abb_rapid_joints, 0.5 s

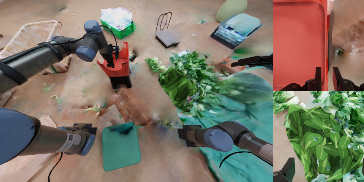R joints -72 -54 -112 -76 81 15, 376 -552 615, 50 -1 -86, -1 -100 1, 87. L joints -104 -102 -93 -69 89 71, 546 215 417, 10 -4 -99, -99 -7 -10, 17. Camera 74 0 938, 41 1 -91, 1 -100 -1
T_ROB_R: MoveAbsJ [-72.5,-53.6,-111.5,-76.0,81.0,15.2], vmax, fine, tool0;
T_ROB_R: g_MoveTo 87.0;
T_ROB_L: MoveAbsJ [-104.1,-101.9,-92.7,-68.8,89.2,71.2], vmax, fine, tool0;
T_ROB_L: g_MoveTo 17.0;

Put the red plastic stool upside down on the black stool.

T_ROB_R: g_MoveTo 87.6;
T_ROB_L: MoveAbsJ [-103.9,-98.8,-84.1,-80.5,89.2,71.4], vmax, fine, tool0;
T_ROB_L: g_MoveTo 87.4;
